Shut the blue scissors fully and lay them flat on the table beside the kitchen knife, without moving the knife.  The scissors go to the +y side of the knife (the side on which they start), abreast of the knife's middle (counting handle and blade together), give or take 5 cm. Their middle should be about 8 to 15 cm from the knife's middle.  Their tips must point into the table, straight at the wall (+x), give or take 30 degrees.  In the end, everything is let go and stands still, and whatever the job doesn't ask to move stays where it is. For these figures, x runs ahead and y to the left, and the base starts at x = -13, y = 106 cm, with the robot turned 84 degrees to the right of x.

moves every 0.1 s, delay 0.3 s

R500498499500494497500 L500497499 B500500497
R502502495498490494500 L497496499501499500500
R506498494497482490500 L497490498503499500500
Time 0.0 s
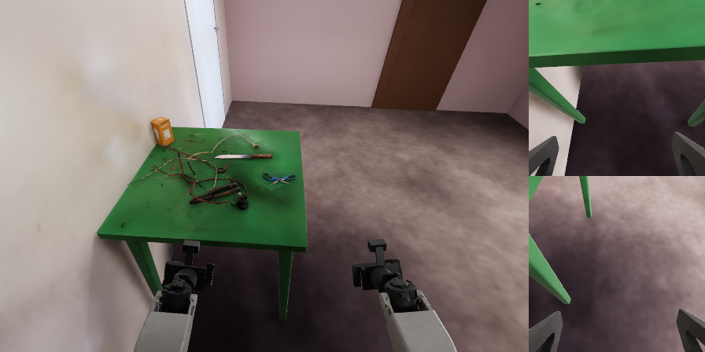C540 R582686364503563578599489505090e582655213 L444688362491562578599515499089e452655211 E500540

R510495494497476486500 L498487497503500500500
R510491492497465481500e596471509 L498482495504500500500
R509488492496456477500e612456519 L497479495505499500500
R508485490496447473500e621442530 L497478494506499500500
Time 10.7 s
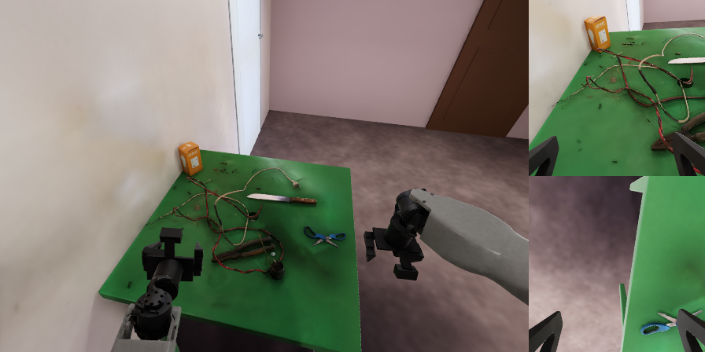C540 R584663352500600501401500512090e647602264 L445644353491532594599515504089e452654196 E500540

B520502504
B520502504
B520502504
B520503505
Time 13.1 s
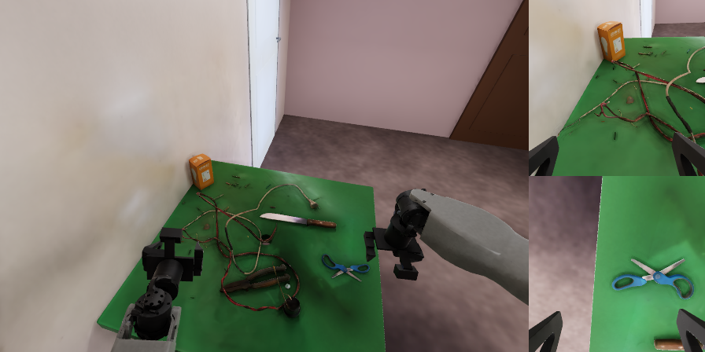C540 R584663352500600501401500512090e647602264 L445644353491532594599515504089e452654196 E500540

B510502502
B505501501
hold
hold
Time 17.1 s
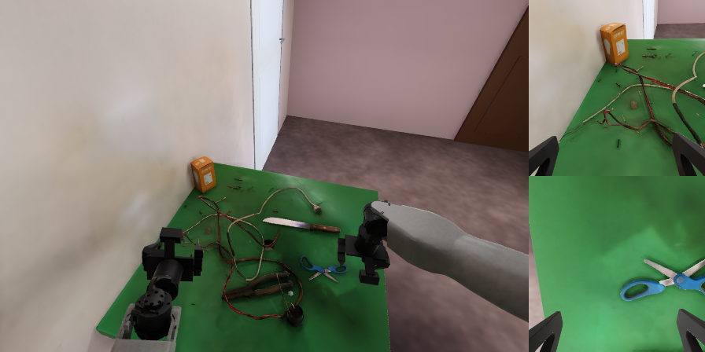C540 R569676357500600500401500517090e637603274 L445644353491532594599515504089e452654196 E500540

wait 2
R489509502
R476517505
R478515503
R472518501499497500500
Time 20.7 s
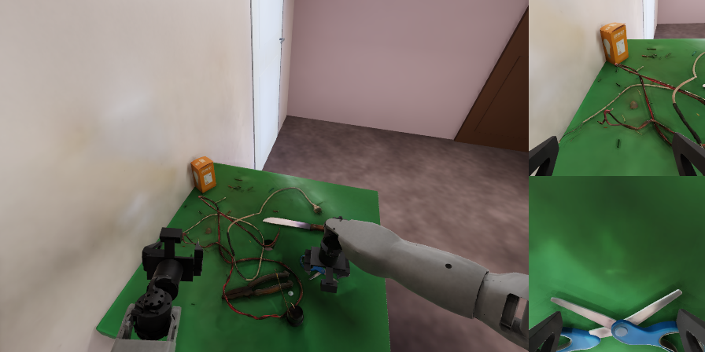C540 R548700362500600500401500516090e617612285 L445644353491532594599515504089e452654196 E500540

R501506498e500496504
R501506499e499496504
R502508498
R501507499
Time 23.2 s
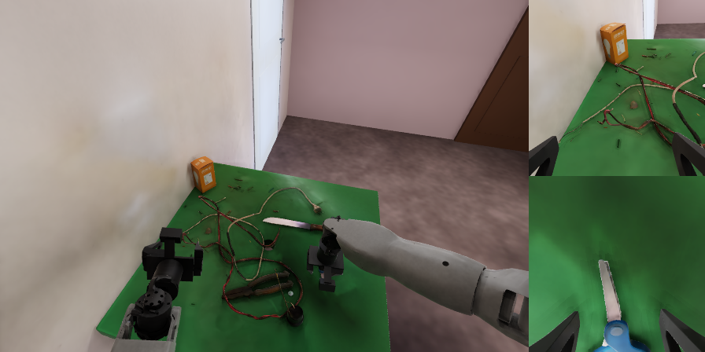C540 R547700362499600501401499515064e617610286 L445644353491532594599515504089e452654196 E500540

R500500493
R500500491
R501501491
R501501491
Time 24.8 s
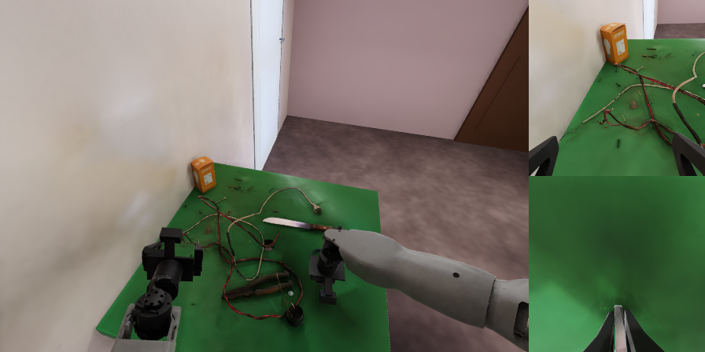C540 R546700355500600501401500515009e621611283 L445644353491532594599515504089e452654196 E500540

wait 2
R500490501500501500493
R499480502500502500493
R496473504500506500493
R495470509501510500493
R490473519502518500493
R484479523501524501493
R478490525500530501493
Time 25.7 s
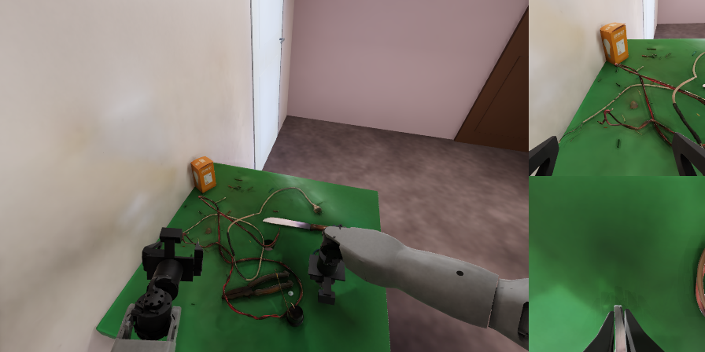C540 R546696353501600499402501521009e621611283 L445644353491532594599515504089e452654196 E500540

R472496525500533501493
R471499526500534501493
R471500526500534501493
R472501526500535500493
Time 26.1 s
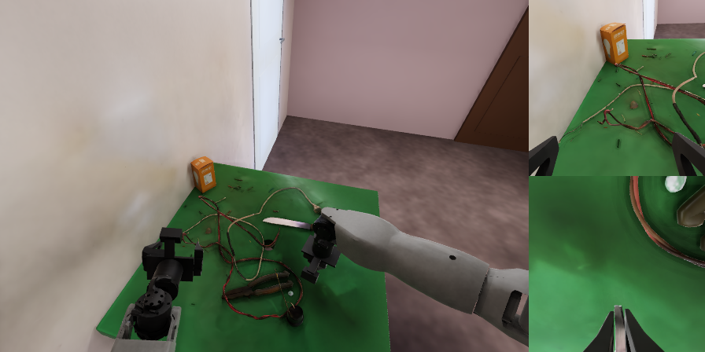C540 R541688363501600501417500556009e615611287 L445644353491532594599515504089e452654196 E500540

R472502524499535500493
R471506524499534501493
R471511525500535501493
R473514523500532501493
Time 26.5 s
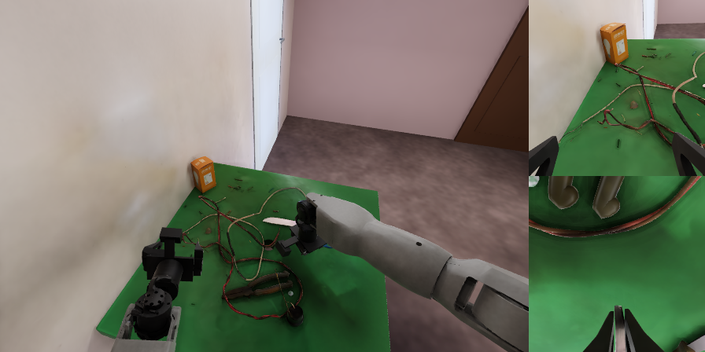C540 R532687375501600502455499589009e599614292 L445644353491532594599515504089e452654196 E500540

R474515519499528501493
R479516513499520501493
R484516510499514500493
R490515504499507500493
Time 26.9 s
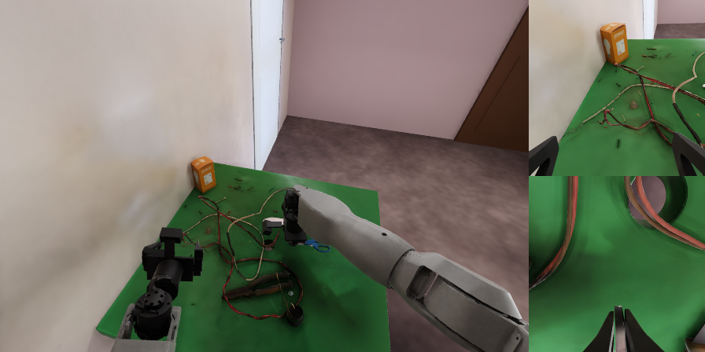C540 R524691385501600501502499600009e581616295 L445644353491532594599515504089e452654196 E500540

R496513501
R498509500
R499506501
R499504501e494504497
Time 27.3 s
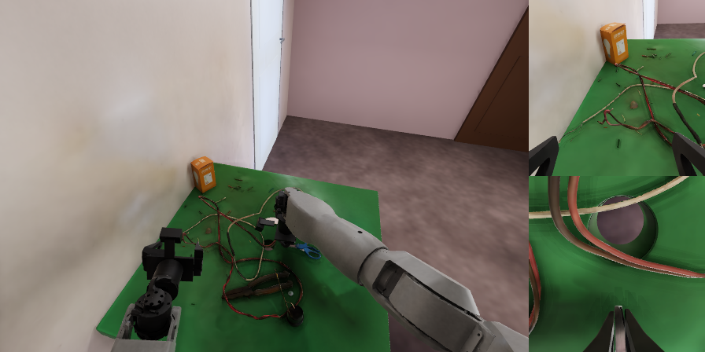C540 R518698388501600500519500598009e568616296 L445644353491532594599515504089e452654196 E500540

R497502500e494504497
R496502499
R496503498
R497501499
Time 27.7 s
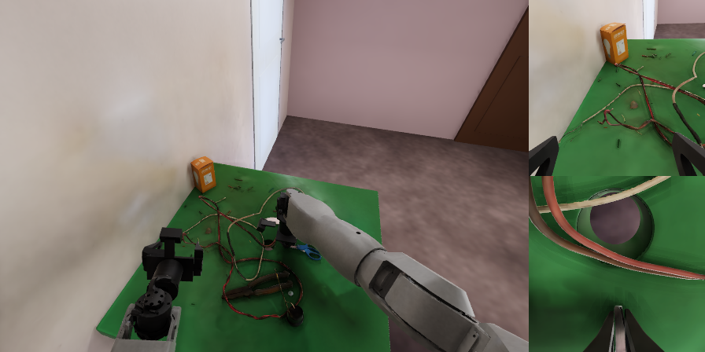C540 R520700390501600500521499598009e566616296 L445644353491532594599515504089e452654196 E500540

R498499500
hold
hold
R500500500500500500517
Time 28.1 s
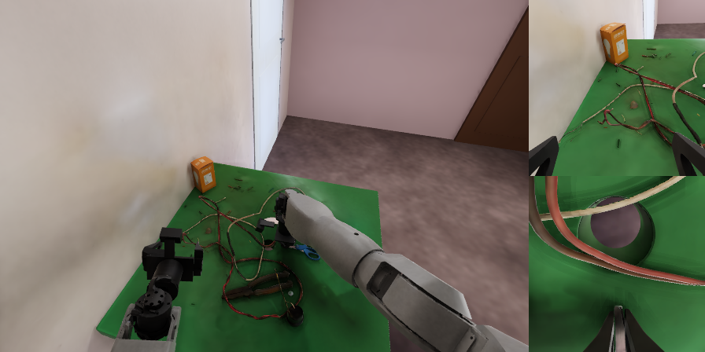C540 R519700389501600500520499598009e565616295 L445644353491532594599515504089e452654196 E500540

R500500500500500500517
R500500500500500500514
hold
hold
hold
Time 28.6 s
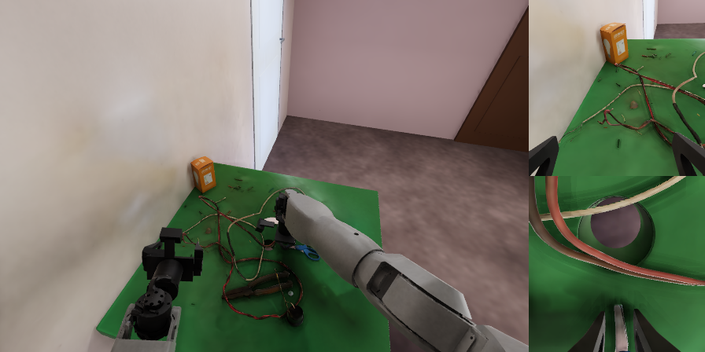C540 R519700389501600500520499598023e565616295 L445644353491532594599515504089e452654196 E500540

hold
R500494500
R500488500
R502475500501500501540
R508468499501501500540
R516462500500501499540
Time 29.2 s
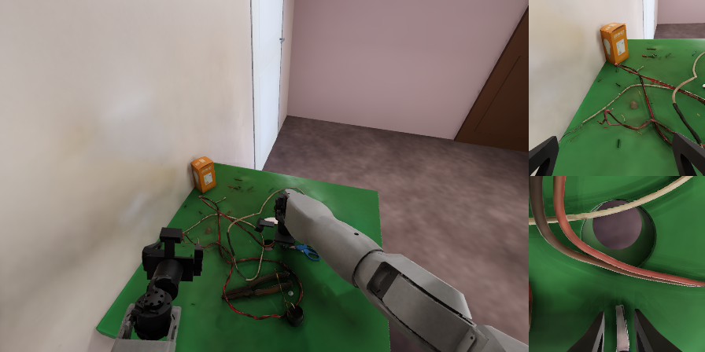C540 R518699389500600500520500598023e566616295 L445644353491532594599515504089e452654196 E500540

R518460500500500499533
R517464503502500499522
R514471503502501500509
R508487501e508501498
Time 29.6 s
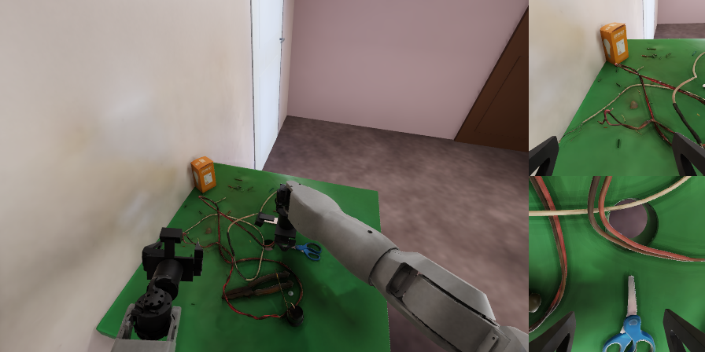C540 R519687386499600498519502598075e575616295 L445644353491532594599515504089e452654196 E500540

R504497500e500503498
R499503498
R497505496
R498503497
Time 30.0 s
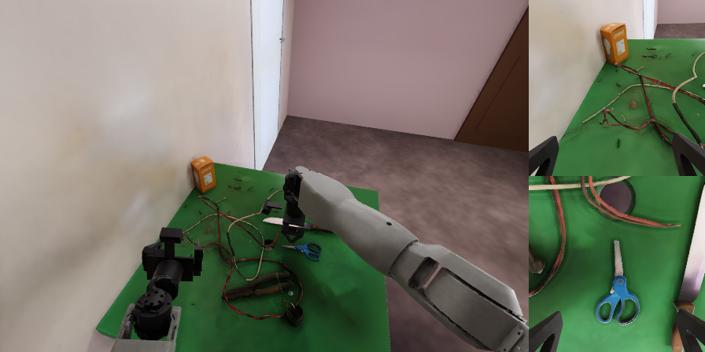C540 R524676389500600502521498598090e582613297 L445644353491532594599515504089e452654196 E500540

R498501499
hold
hold
hold
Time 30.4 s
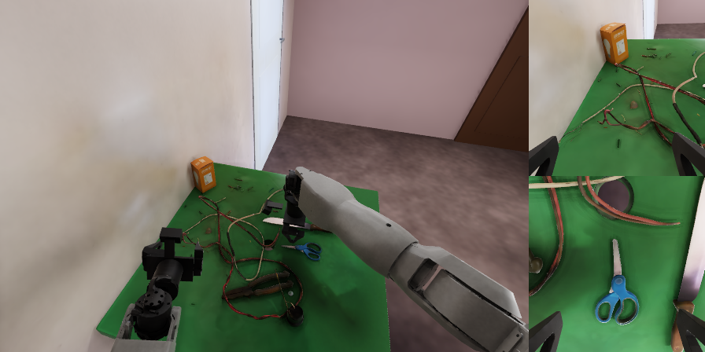C540 R524677388500600501521499598090e582614296 L445644353491532594599515504089e452654196 E500540

hold
hold
hold
hold
hold
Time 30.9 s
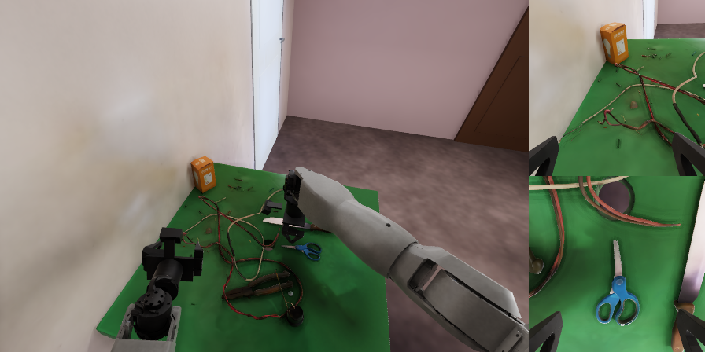C540 R524677388500600501521499598090e582614296 L445644353491532594599515504089e452654196 E500540

hold
hold
hold
hold
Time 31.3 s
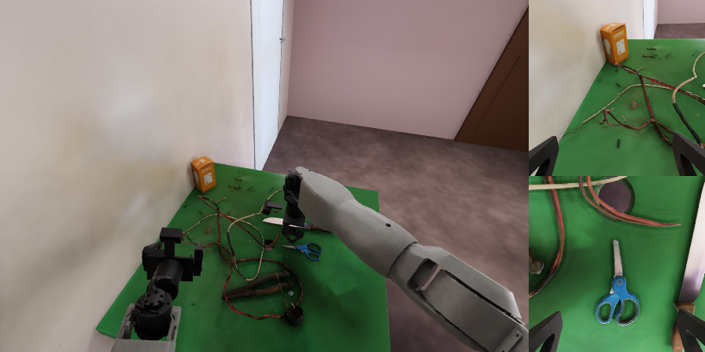C540 R524677388500600501521499598090e582614296 L445644353491532594599515504089e452654196 E500540

hold
hold
hold
hold
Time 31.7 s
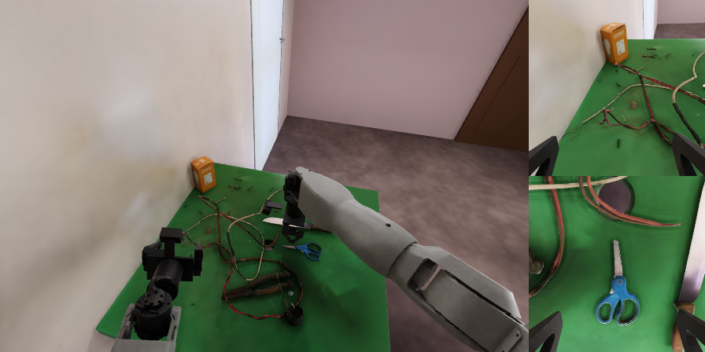C540 R524677388500600501521499598090e582614296 L445644353491532594599515504089e452654196 E500540

done
